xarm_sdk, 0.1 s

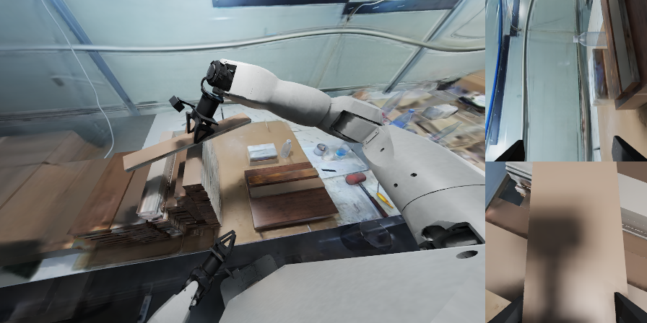R 592 29 502, -10 63 -77, 99 14 -1, 55. L 297 18 197, 47 -88 0, 0 0 -100, 56. Base. Head -25 52. Camera 179 26 825, 56 -26 -78, -42 -91 0
right.set_servo_cartesian([592.0, 28.6, 502.0, -179.0, -39.9, 97.4])
right.set_gripper_position(523)
left.set_servo_cartesian([296.6, 18.4, 197.0, -90.3, 0.0, -152.2])
left.set_gripper_position(527)
base.move(0.0, 0.0, 0.0)
head.move(-24.9, 51.6)

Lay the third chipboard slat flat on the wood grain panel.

right.set_servo_cartesian([593.4, 15.4, 502.8, -179.5, -40.0, 97.5])
right.set_gripper_position(140)
left.set_servo_cartesian([296.5, 18.2, 197.0, -90.3, 0.0, -152.3])
left.set_gripper_position(528)
head.move(-24.9, 51.5)
